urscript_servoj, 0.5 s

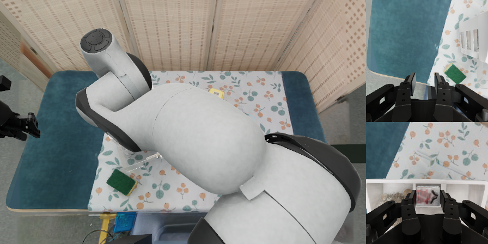R joints 43 21 -6 -100 -2 133 -27, 564 166 256, 20 7 -98, 35 -94 0, 38. L joints 30 -24 -6 -135 -3 111 -30, 390 415 356, 0 0 -100, 17 -99 0, 32. Camera 151 -25 872, 43 -1 -90, -6 -100 -1
servoj([0.7454, 0.3695, -0.1079, -1.7418, -0.0346, 2.3160, -0.4720]) # right
rq_move(141) # right
servoj([0.5226, -0.4168, -0.1098, -2.3476, -0.0445, 1.9313, -0.5172]) # left
rq_move(160) # left

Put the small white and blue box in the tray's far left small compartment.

servoj([0.7392, 0.3633, -0.1054, -1.7447, -0.0365, 2.3129, -0.4714]) # right
rq_move(94) # right
rq_move(159) # left
